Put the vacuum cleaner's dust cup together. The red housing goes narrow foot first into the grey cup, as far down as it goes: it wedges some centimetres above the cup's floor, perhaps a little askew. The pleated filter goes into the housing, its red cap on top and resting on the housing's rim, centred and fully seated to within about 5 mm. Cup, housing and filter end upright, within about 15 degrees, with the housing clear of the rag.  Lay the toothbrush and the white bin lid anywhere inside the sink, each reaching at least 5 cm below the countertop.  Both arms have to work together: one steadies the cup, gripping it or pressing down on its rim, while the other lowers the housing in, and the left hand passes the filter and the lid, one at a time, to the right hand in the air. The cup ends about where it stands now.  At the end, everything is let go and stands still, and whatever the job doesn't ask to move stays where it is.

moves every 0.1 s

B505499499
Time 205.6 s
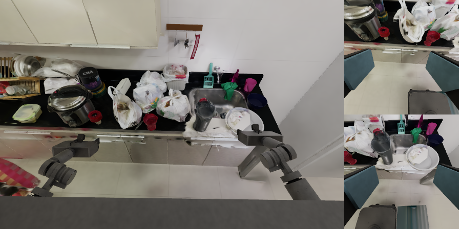C550 R599673368498568573600500502083e606633253 L400681358499566575600501501082e396635240 E500548

R500496503 L502502499 B510497498
R500496503 L501502499 B514496497
R500498502 B517494497
B518494497
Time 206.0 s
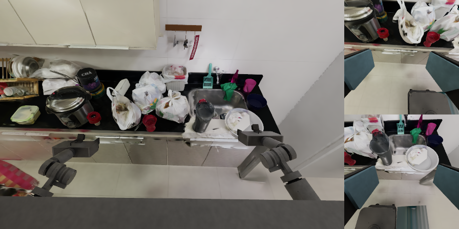C550 R596673368499568573600500501083e602633252 L397682359500566575600501500082e392636241 E500548

L501501499 B518494497
B518494497
B518494497
B518494497
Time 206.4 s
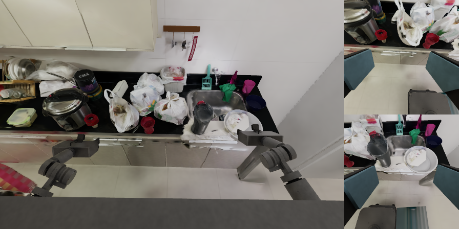C551 R594673366500568573600500500083e599633250 L395681359500566575600501499082e389635241 E500548

B519493496
B519493496
B519493496
B518494497
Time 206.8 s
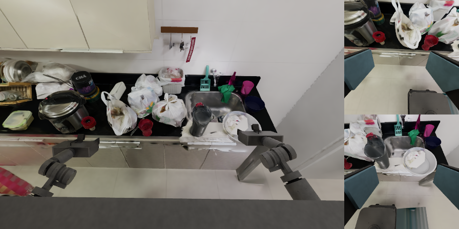C550 R597674362499568573600500501083e603634246 L398683354500566575600501500082e393636236 E500548

B518494497
B518494497
B518494497
B518494497
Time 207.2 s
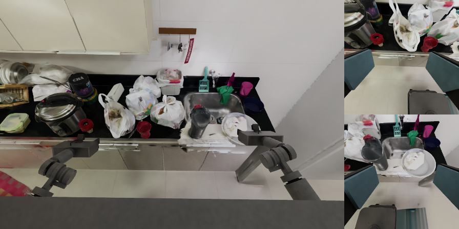C550 R596671365498568573600500502083e604631249 L397679354499566575600501500082e394633237 E500548

B518494496
B518494496
B518494496
B519493497
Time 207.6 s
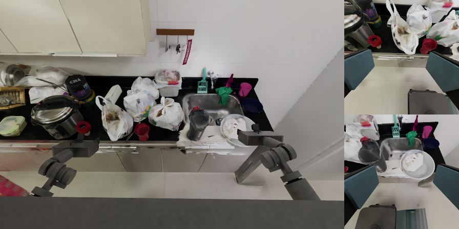C550 R596671369499568573600500501083e603631253 L397680359499566575600501500082e393634242 E500548

B519493497
B519493497
B518494497
B518494497
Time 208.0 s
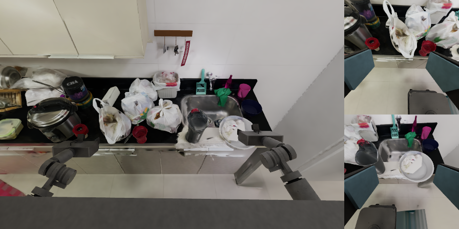C550 R600673365500568573600500500083e604633249 L401682359501566575600501498082e394636242 E500548

B518494496
B518494496
B518494497
B518494497
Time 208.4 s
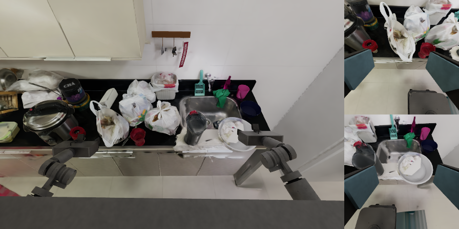C550 R598671368499568573600500500083e603632252 L399680360500566575600501499082e393634242 E500548

B518494497
B518494496
B519493496
B519493496
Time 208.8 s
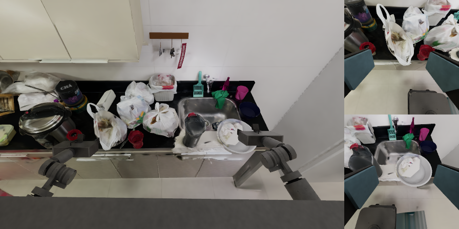C550 R598672366499568573600500501083e605632250 L399681356499566575600501500082e395635239 E500548

B519493497
B518494497
B518494497
B518494497
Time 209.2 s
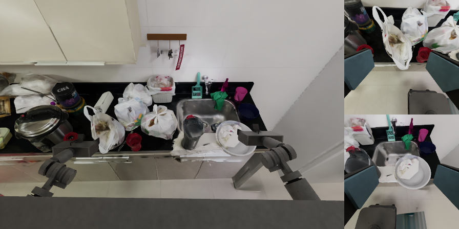C550 R595673368499568573600500501083e602633253 L396681359499566575600501500082e392635241 E500548

B518494496
B518494496
B518494496
B518494497
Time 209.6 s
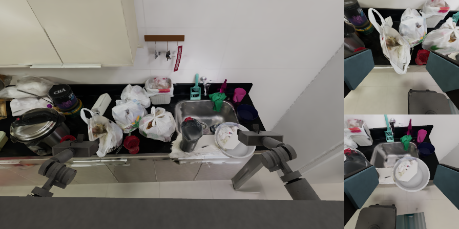C549 R597672372499568573600500501083e603632256 L398681364500566575600501499082e392635246 E500548

B519494497
B519494497
B519494496
B518493496
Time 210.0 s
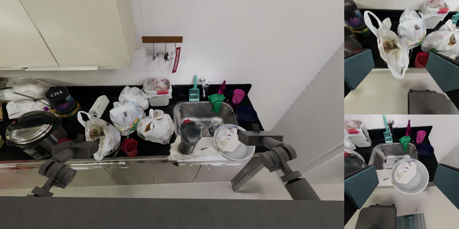C550 R594674361500568573600500500083e598634245 L394682354501566575600501498082e388636237 E500548

B518493496
B518493497
B518494497
B518494497
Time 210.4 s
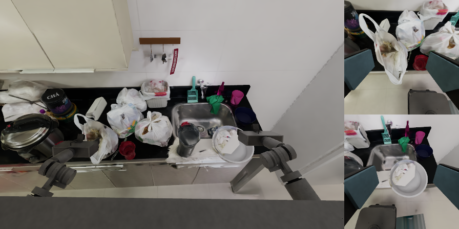C550 R596676366499568573600500501083e603636250 L397685358500566575600501500082e392639240 E500548

B518494497
B518494497
B519494497
B519494496
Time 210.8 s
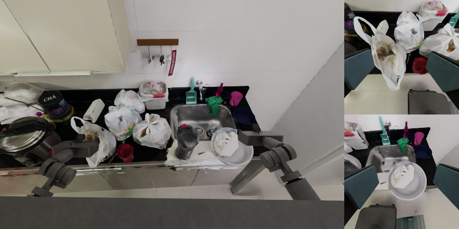C550 R595672365499568573600500501083e601632249 L396681357500566575600501500082e391635239 E500548

B519494496
B518494496
B518494497
B518494497
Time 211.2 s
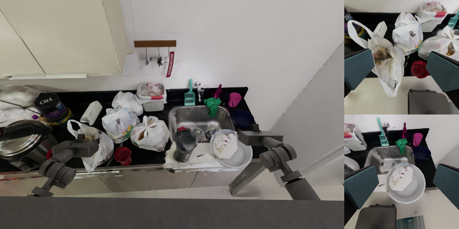C551 R596672368499568573600500501083e603633252 L397681359499566575600501500082e393635241 E500548

B518494497
B518494497
B518494497
B518494497
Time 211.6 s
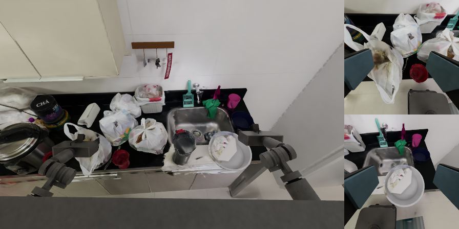C550 R595672367498568573600500502083e602632251 L396681356499566575600501501082e392634239 E500548

B519493496
B519493496
B519493497
B519494497
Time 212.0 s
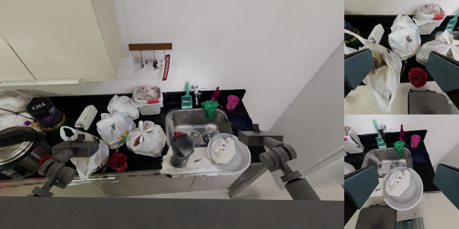C550 R596674371499568573600500501083e603634255 L397683362500566575600501500082e392637244 E500548

B518494496
B518494496
B518494497
B518494497
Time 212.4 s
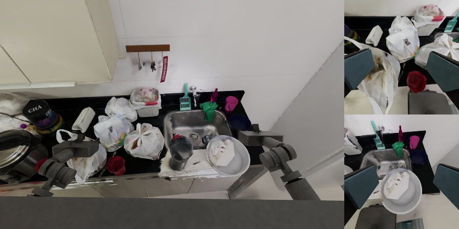C550 R597670369499568573600500501083e604630253 L398679360500566575600501500082e394633243 E500548

B518494497
B518494497
B518494496
B519494496
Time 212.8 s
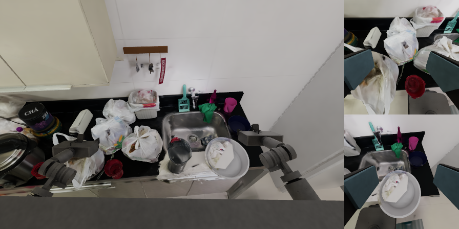C550 R600672368500568573600500500083e605632252 L401681360500566575600501499082e395635243 E500548

B519494497
B519494497
B518494497
B518494497
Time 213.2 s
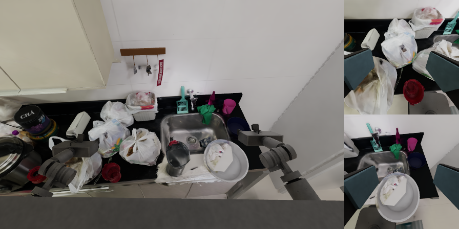C550 R597674369499568573600500501083e603634253 L398683360500566575600501500082e393637242 E500548

B518494496
B518494496
B518494496
B518494497
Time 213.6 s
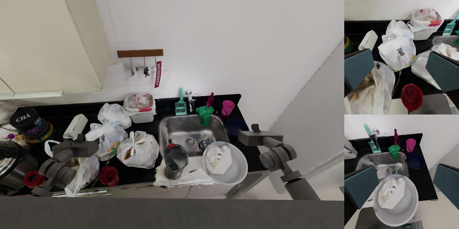C550 R601671368499568573600500501083e607631253 L402679359499566575600501500082e397633241 E500548

B519493497
B519493497
B519493497
B519494497
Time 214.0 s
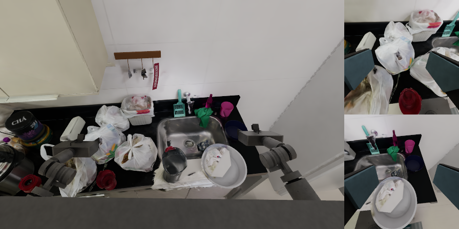C550 R598674367499568573600500502083e605634251 L399683357499566575600501500082e395636239 E500548

B518494496
B518494496
B518494496
B518494497
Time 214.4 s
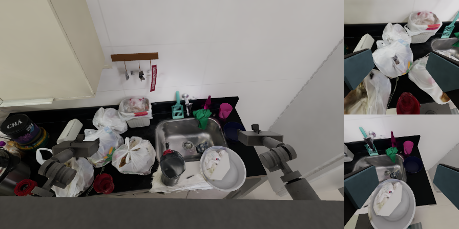C550 R595677365499568573600500501083e601637249 L396686356500566575600501500082e391640239 E500548

B518494497
B518494497
B518494497
B519494497
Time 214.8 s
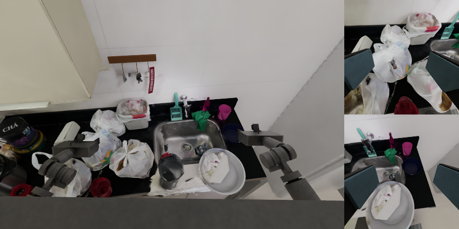C550 R601677369499568573600500501083e607637253 L402686361500566575600501499082e397640244 E500548

B514495497
B509497498
hold
hold
